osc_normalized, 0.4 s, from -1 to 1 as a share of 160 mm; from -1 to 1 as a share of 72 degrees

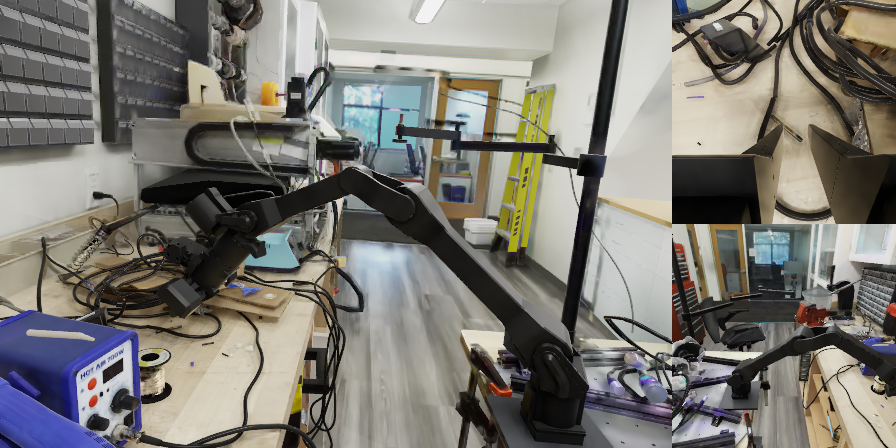R 593 -188 41, 63 -10 -77, -15 -99 1, 22. Camera 285 562 381, 4 -98 -21, -100 -6 6

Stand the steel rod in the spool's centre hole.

[0.016, 0.003, -0.042, 0.009, -0.001, 0.151, 0.49]
